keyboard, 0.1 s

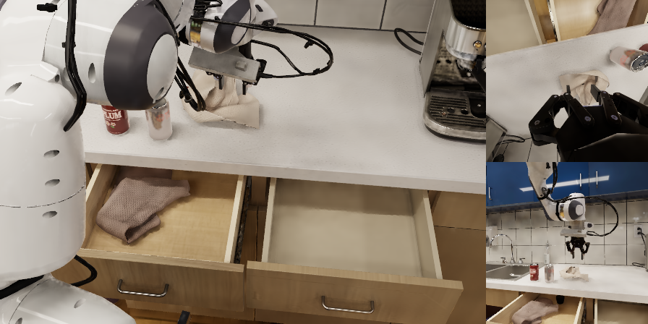R -21 717 974, -1 97 24, -96 -7 26, 50. Camera 1062, 0 70 71, 100 0 0

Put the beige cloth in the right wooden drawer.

> a5 f1 w6 q1 x1
